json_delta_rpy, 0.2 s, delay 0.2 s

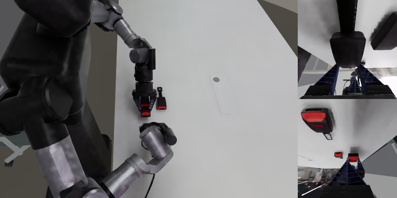R 306 -47 98, 2 64 -77, -100 2 0, 0. L 279 61 57, 0 -55 -84, 100 -1 1, 53. Camera 257 -518 960, 4 58 -81, 100 -6 0

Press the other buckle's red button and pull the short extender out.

{"right": {"position": {"x": -4.1, "y": 9.1, "z": -4.8}, "rotation": {"roll": 0.3, "pitch": 0.0, "yaw": -0.5}}, "left": {"position": {"x": 2.2, "y": -5.7, "z": -9.1}, "rotation": {"roll": 0.1, "pitch": 0.1, "yaw": -0.5}, "grip": 0.12}}
